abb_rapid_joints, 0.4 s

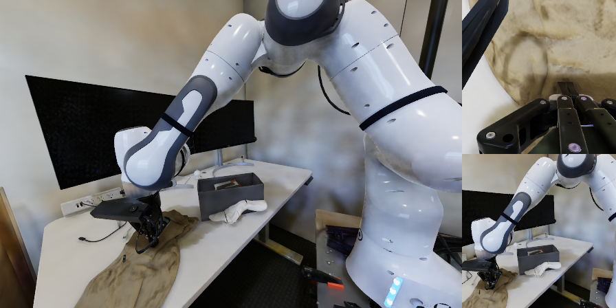R joints 1 31 16 -112 -13 141 102, 587 180 48, -1 0 -100, 97 26 -1, 4. Camera 184 417 407, 45 -87 -22, -89 -45 -4
MoveAbsJ [1.0,30.9,16.5,-112.3,-13.4,141.2,101.6], vmax, fine, tool0;
g_MoveTo 3.6;

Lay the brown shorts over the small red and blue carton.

MoveAbsJ [0.3,27.7,17.6,-111.7,-11.7,137.9,100.6], vmax, fine, tool0;
g_MoveTo 0.0;
